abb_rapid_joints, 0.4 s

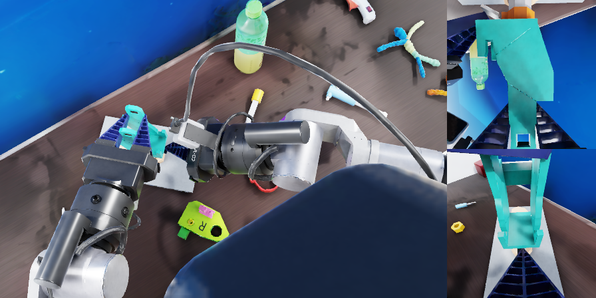R joints -16 -37 39 -105 -36 27 -96, 404 -31 70, 59 64 -50, 74 -68 0, 0. L joints -9 22 -25 -111 37 29 -73, 444 -4 178, 70 -63 -35, 67 74 0, 28. Camera 136 6 878, 25 -15 -96, -52 -85 0
T_ROB_R: MoveAbsJ [-16.2,-37.2,39.4,-104.7,-35.8,27.4,-95.7], vmax, fine, tool0;
T_ROB_R: g_MoveTo 0.0;
T_ROB_L: MoveAbsJ [-9.1,22.3,-25.0,-111.1,36.7,28.7,-72.5], vmax, fine, tool0;
T_ROB_L: g_MoveTo 28.0;

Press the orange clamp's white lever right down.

T_ROB_R: MoveAbsJ [-16.9,-36.2,40.0,-102.9,-35.8,26.6,-96.1], vmax, fine, tool0;
T_ROB_L: g_MoveTo 0.0;
